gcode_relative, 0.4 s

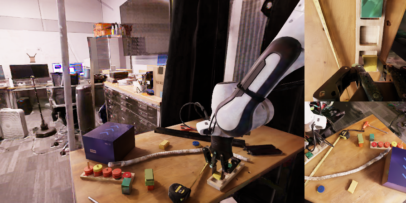R 372 -74 40, 0 1 -100, -100 4 0, 27. Camera 136 475 469, 71 -66 -25, -69 -73 -2

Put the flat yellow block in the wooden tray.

G91 G1 X0.6 Y0.3 Z-0.1 A0.0 B0.0 C0.0 S12.8
